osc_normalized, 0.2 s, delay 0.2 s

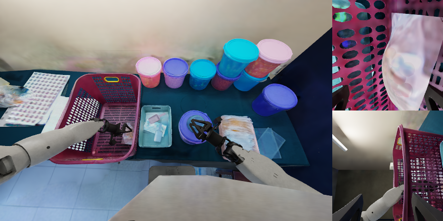R 358 -69 352, 64 77 -1, 0 0 -100, 59. L 397 343 72, 0 -65 -76, -1 76 -65, 88. Base. Head 0 63. Camera 160 59 894, 44 0 -90, 0 -100 0

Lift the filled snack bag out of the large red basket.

[0.000, 0.000, 0.000, 0.000, 0.000, 0.000, -0.33, -0.002, -0.038, -0.025, -0.032, 0.002, -0.009, -0.47, 0.000, 0.000, 0.000, 0.000, 0.000]
